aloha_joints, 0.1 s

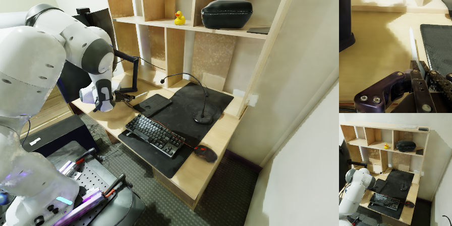R joints -15 48 45 -124 -140 115 -44, 624 244 59, 88 -13 -45, -13 -99 3, 8. Camera 91 -482 625, 61 46 -64, 58 -81 -2
[-0.260, 0.843, 0.780, -2.156, -2.441, 2.001, -0.768, 0.09]

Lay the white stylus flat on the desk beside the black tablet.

[-0.236, 0.901, 0.750, -2.125, -2.496, 1.967, -0.720, 0.00]
